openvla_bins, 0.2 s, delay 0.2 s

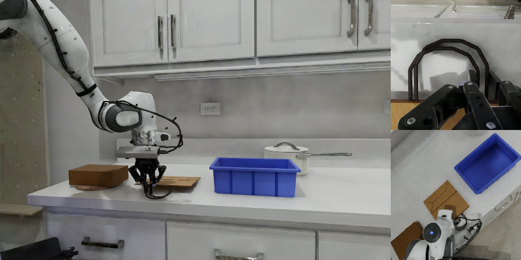R -165 213 833, 4 99 17, -98 1 18, 14. Camera 267, -2 -100 -5

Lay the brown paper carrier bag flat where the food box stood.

128 128 128 128 128 128 117
